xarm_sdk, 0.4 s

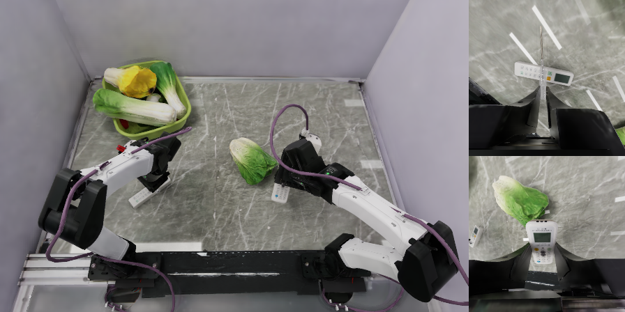R 240 -163 134, 63 13 -76, -13 -95 -27, 49. L 240 253 64, 24 41 -88, 79 -61 -7, 14. Camera -191 19 969, 51 -3 -86, -1 -100 3
right.set_servo_cartesian([240.0, -163.1, 133.8, -160.7, -35.9, -19.4])
right.set_gripper_position(484)
left.set_servo_cartesian([240.4, 252.5, 64.4, -175.1, -28.1, 50.2])
left.set_gripper_position(138)

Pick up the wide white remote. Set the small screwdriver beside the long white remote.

right.set_servo_cartesian([237.5, -127.6, 158.0, -154.9, -43.7, -18.1])
right.set_gripper_position(375)
left.set_servo_cartesian([272.9, 301.6, 58.5, -178.9, -29.3, 54.9])
left.set_gripper_position(5)
